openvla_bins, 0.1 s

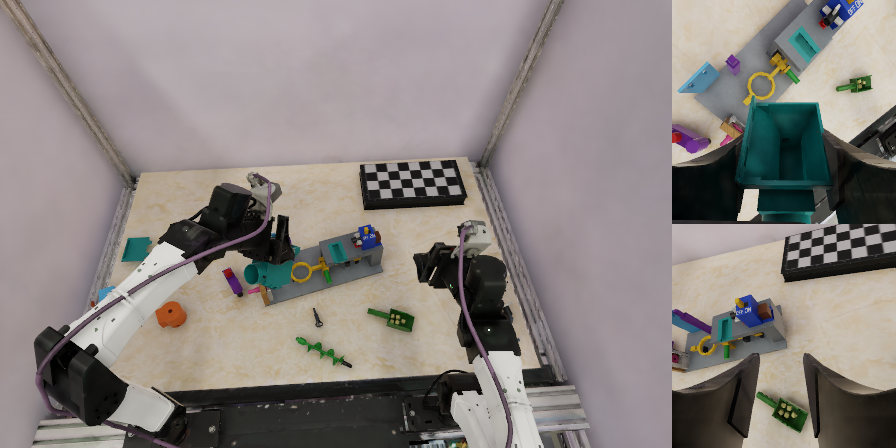R 204 72 863, -26 -59 76, 94 3 34, 46. L -128 56 866, 51 -1 86, 84 20 -50, 66. Camera 983, 0 -56 -83

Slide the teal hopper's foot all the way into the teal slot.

128 128 128 128 128 128 132 138 129 126 136 135 131 70
